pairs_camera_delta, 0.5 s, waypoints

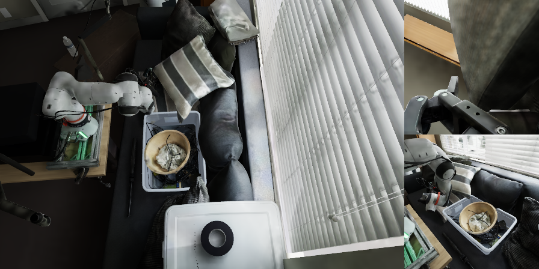R -310 -460 1824, 55 -83 11, 45 40 80, 87. Camera 1707, 0 -45 -89

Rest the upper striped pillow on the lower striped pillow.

position x=-8 y=+1 z=+2 rotation rx=-0.7 ry=-0.9 rz=-2.4
